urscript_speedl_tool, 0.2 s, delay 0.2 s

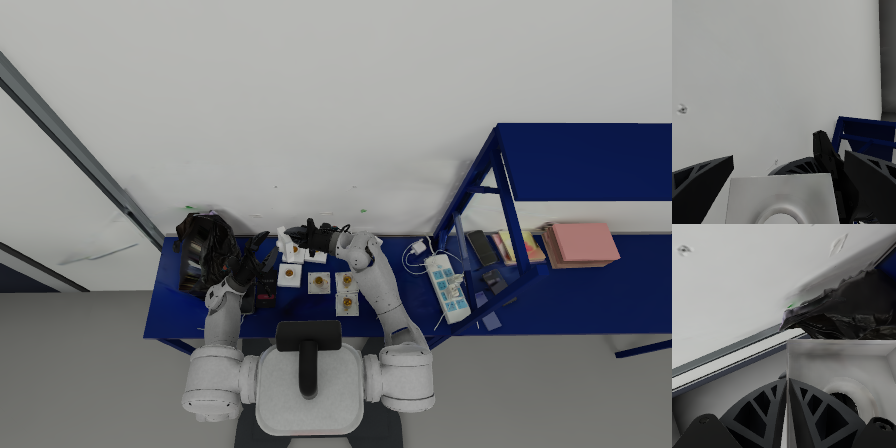R -138 1092 529, -94 17 30, 3 91 -41, 2. L -184 1086 500, 62 -54 57, 45 -36 -82, 89. Camera 1395, 2 89 46, 100 -2 0

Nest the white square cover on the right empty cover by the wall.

speedl(in_tool([0.168, 0.277, 0.007, -1.22, 0.68, -0.62]), a=5) # right
rq_move(255) # right
speedl(in_tool([0.000, 0.000, 0.000, 0.00, 0.00, 0.00]), a=5) # left
rq_move(0) # left
